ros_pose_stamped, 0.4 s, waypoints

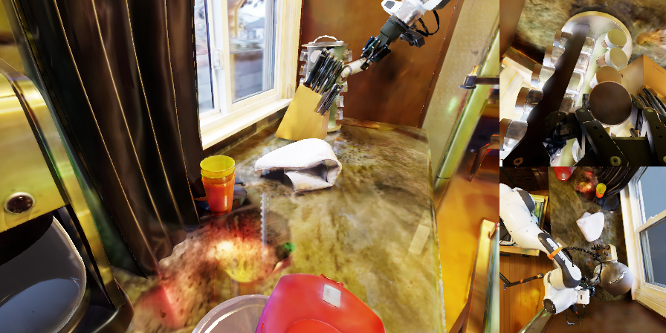R 602 -436 268, 52 22 -83, -67 70 -24, 44. Camera 207 594 376, 61 -63 -48, -72 -69 -1
pose: {position: {x: 0.6016, y: -0.4356, z: 0.2680}, orientation: {x: -0.387, y: 0.874, z: -0.007, w: 0.295}}
gripper: {position: 0.0438}

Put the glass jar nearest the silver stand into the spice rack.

pose: {position: {x: 0.6082, y: -0.4377, z: 0.2557}, orientation: {x: -0.369, y: 0.852, z: 0.012, w: 0.371}}
gripper: {position: 0.0040}
